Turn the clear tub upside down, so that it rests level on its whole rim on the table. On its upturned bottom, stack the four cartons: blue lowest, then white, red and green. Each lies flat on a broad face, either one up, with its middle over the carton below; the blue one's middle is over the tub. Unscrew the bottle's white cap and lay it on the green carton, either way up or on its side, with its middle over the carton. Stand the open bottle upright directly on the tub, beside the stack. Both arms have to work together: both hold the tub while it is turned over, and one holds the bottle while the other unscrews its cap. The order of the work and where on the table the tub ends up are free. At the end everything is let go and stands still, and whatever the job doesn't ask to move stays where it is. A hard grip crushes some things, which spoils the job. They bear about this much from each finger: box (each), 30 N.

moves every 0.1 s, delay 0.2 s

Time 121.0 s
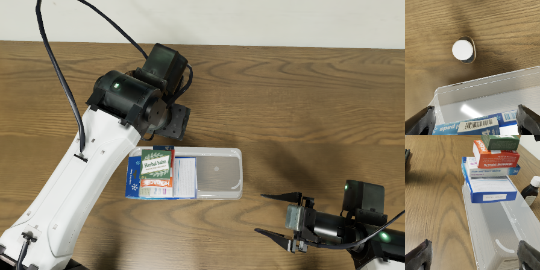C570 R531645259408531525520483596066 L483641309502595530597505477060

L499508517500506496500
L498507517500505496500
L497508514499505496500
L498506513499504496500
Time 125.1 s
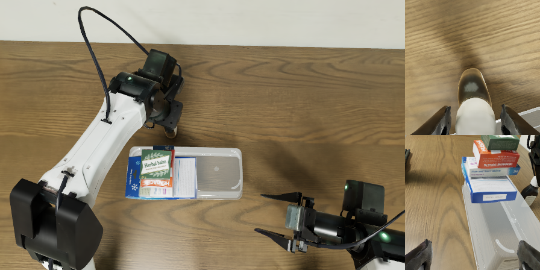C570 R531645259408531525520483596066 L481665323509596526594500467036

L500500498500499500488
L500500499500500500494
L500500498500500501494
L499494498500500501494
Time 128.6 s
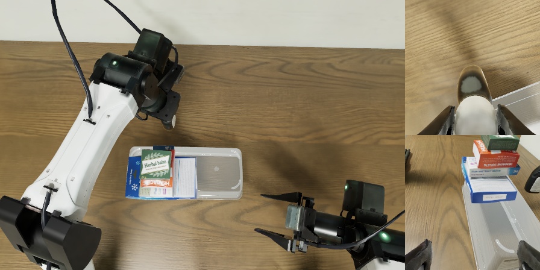C570 R531645259408531525520483596066 L481648321511596527591501459030

L537478488503529498500
L535484486502529498500
L535488484502530499500
L535493483501530499500
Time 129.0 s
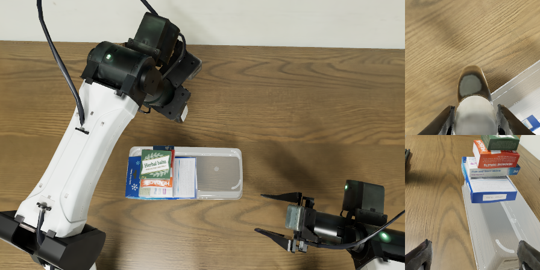C570 R531645259408531525520483596066 L489634318521593531578503438030

L534497480501530499500
L534499480501530499500
L532502476500530499500
L532498473501530499500
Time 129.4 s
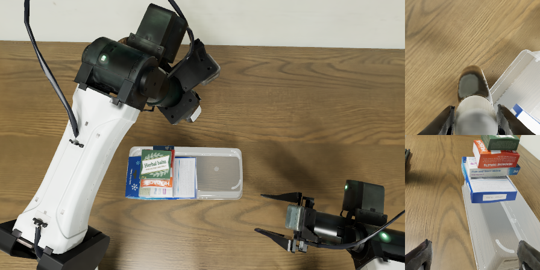C570 R531645259408531525520483596066 L496626312530591530559507420030

L530499469502530498500
L529496466503530497500
L526497460503530497500
L525500457503530497500
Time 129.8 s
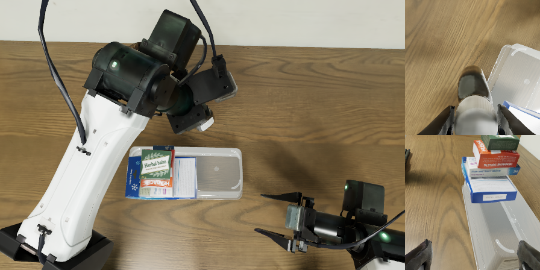C570 R531645259408531525520483596066 L502624306537590523536509407030

L524507453502530497500
L522512451502530498500
L519517449501529498500
L517519449501528498500
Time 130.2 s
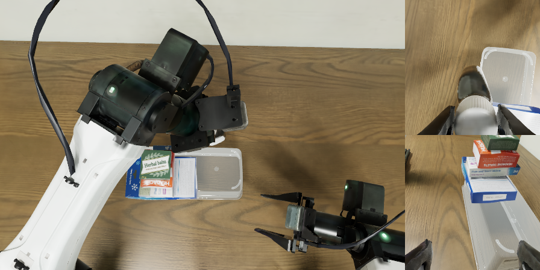C570 R531645259408531525520483596066 L506622294545588518511515402030

L515518457499523498500
L513521458499521499500
R500499500 L513524456499520499500
R499499500 L511525455498519499500
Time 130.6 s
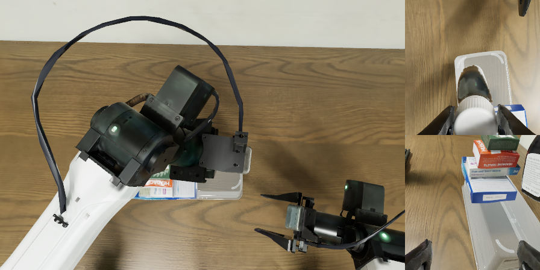C570 R531645259408531525520483596066 L508624282549587512490519402030

R499499499 L510524455498519499500
R499499499 L510524456498519498500
L509522462497516499500
R498499499 L508519468496514499500
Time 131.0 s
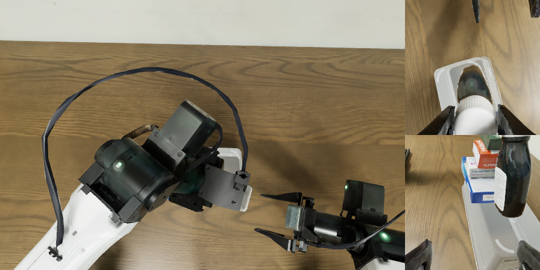C570 R531645259408531525520483596066 L509629271551586507474523406030

R495500499 L507515479496510500500
R493502499 L507513485496507500500
R487505499495500501500 L506513488495505500500
R482508500494501501500 L506512488495504500500
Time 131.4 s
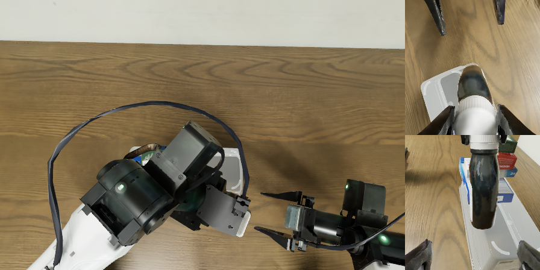C570 R531645260408531526520479596066 L510632264552585502464525410030

R478510500491502501500 L506512488495504500500
R479511500488503501500 L506512488495504500500
R482512500486504501500 L505509491495503500500
R490511500487505500500 L503506495497502500500
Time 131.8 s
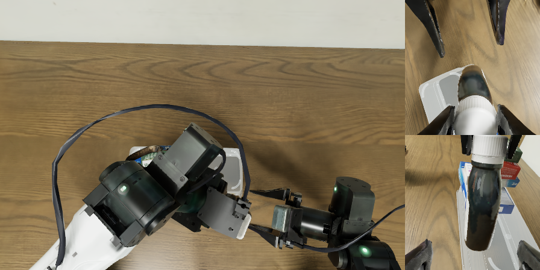C570 R524646262407529525517472595066 L510633262552585501462524411030

R492509501489505499500 L502504497
R492507502493504499500 L501505499
R492507502495503499500 L501504500
R493508502494503499500 L501503501
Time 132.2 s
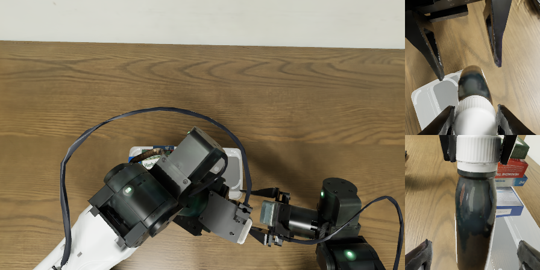C570 R521648262407529524518479596066 L511634261553585498460522411030

R494507502495503499500 L500503501
R493508502495503499500 L500503501
R493509502495502499500 L500503501
R495509502495502499500 L500503501
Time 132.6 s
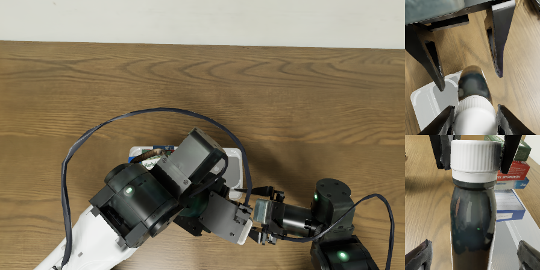C570 R517648263407529524519480596066 L511634260553585497460522411030

R498508502496503499500 L500502501
R500506501497503499500
R500505500497502499500
R500504500498502499500
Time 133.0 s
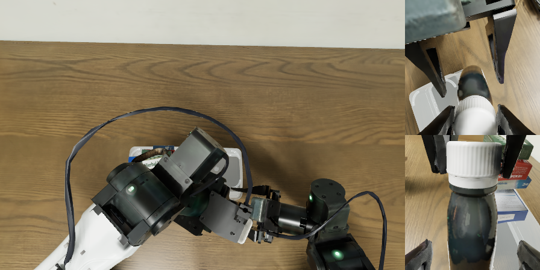C570 R516649263408530524519482596066 L511634260552585497460521411030

R500504500
R500503500
hold
hold
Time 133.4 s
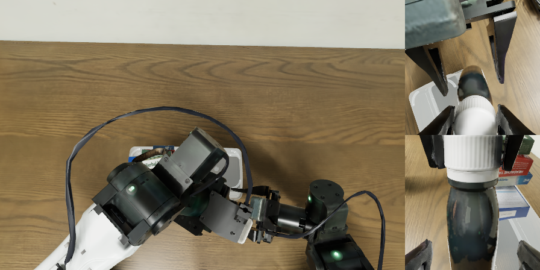C570 R516650263408531525520484597066 L511634260552585497460521411030

hold
hold
hold
hold
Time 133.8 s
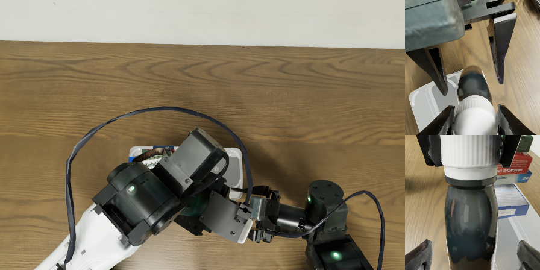C570 R516650263408531525521484596066 L511634260552585497460521411030

hold
R500500500500499500494
R500500500500499500494
R500500500500499500488
R500500500500499500488
R500500500500499500488
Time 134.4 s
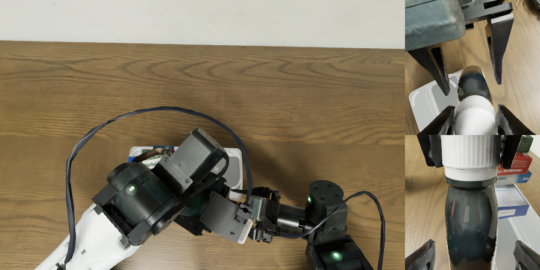C570 R516650263408531525521484596059 L511634260552585497460521411030

R500500500500499500488
R500499500500500500488
R500498500500500500488
R500498500500500500488
